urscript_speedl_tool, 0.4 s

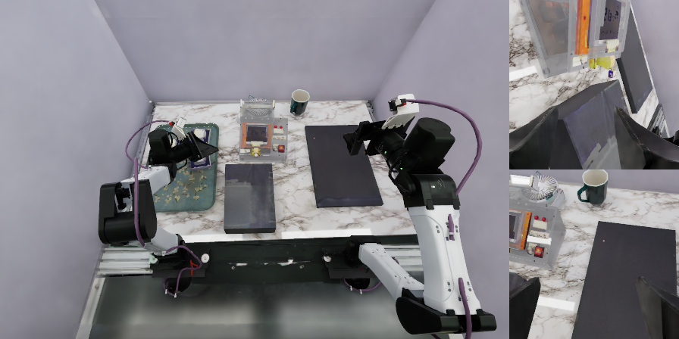R 309 498 403, -21 26 94, 98 2 21, 88. L -161 696 481, 73 24 64, 52 -80 -30, 51. Camera 851, 0 87 49, 100 0 0

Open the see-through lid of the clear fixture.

speedl(in_tool([0.000, 0.000, 0.000, 0.00, 0.00, 0.00]), a=5) # right
rq_move(0) # right
speedl(in_tool([0.006, -0.096, 0.145, -0.41, -0.34, -0.42]), a=5) # left
rq_move(109) # left
